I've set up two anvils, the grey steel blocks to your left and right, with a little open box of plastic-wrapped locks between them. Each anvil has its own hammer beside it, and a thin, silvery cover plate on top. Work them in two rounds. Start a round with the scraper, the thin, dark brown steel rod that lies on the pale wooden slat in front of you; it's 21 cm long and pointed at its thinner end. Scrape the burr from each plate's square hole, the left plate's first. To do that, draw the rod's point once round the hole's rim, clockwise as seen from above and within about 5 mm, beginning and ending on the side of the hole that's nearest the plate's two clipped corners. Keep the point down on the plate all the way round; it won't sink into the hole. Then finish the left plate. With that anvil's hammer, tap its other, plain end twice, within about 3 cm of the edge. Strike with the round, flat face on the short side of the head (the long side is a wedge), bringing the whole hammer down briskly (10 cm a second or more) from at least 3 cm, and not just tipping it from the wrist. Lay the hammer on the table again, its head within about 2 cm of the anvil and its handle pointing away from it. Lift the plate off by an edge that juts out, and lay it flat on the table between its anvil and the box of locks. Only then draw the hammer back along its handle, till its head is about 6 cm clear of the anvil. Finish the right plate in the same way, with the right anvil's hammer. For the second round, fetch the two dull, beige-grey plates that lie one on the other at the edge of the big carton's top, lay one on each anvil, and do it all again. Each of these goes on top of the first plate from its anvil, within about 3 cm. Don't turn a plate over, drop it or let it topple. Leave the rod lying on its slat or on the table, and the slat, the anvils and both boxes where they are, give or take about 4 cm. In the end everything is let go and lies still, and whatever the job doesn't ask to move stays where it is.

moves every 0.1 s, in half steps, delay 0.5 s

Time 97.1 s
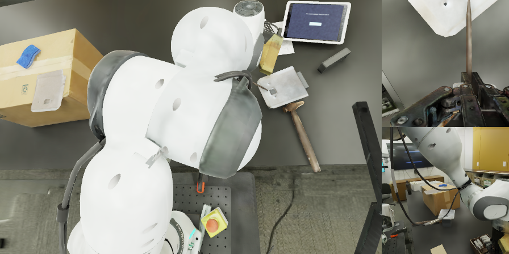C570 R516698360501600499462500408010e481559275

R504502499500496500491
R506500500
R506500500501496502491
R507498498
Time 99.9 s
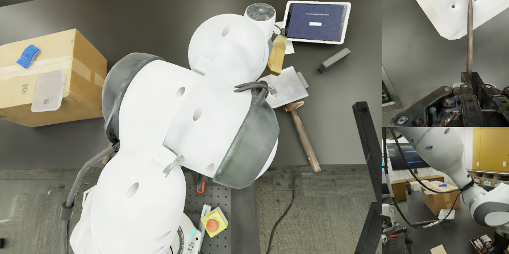C570 R519699360496600502471501404010e486560273

hold
hold
hold
R501500496500498502491
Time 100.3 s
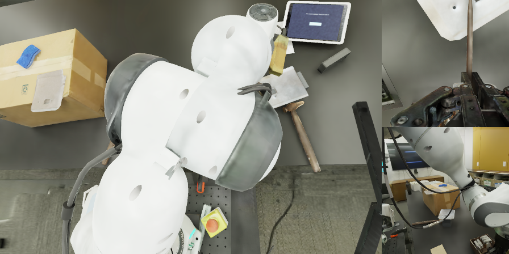C570 R519698360495600503472501404010e487560272

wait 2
R503502497501498502491
R503502497
R503502497502496500491
R503502497
hold
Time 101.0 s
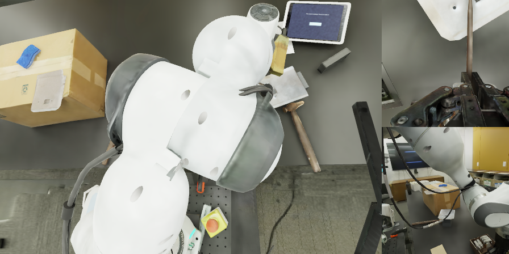C570 R519698359494600503473501404010e487560272

R500500498502498500491
R502500499
hold
R502500499501500502491
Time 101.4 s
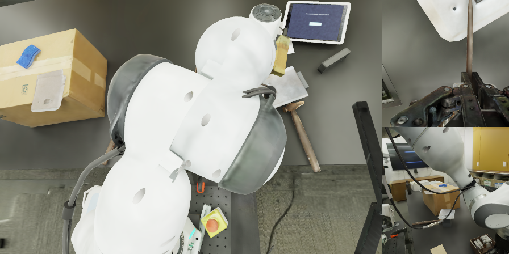C570 R520698359493600503475502403010e488560271

R502500499
R504500499
R504502499501502502491
hold
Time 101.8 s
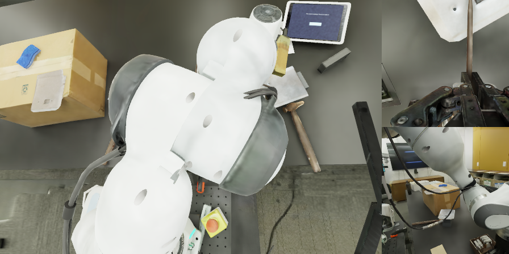C570 R520698359493600503475502403010e488560271

R502502500501504502491
hold
R502502499501506502491
R502502499501506502491
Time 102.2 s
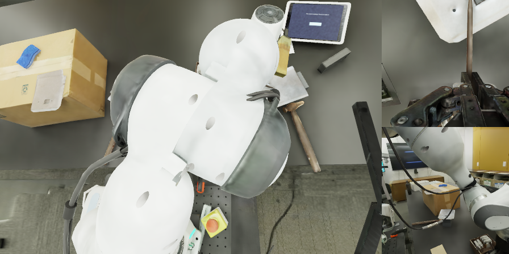C570 R521698358492600504475502403010e489560270

R504502499501506502491
R502504499501506502491
R502502499
R502502500501504502491
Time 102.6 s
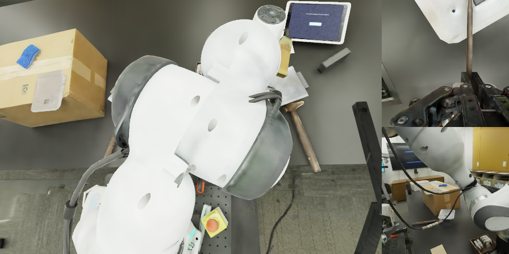C570 R521698358491600505474502404010e489560270

R502502499
R502502499501506502491
R502502499
R502502499
